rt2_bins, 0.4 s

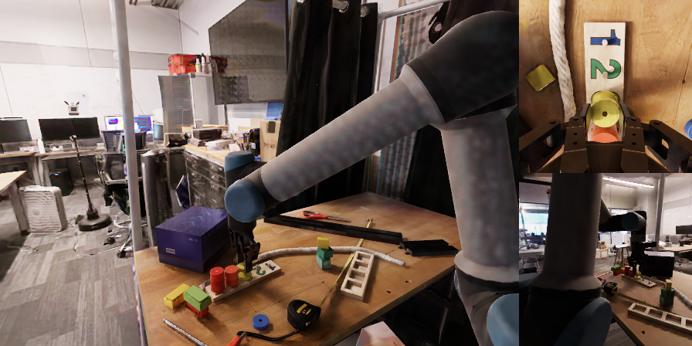R 547 79 61, 0 0 -100, -99 17 0, 32. Camera 48 473 471, 71 -66 -24, -68 -73 -3

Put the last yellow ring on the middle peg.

0 128 128 119 128 128 128 255
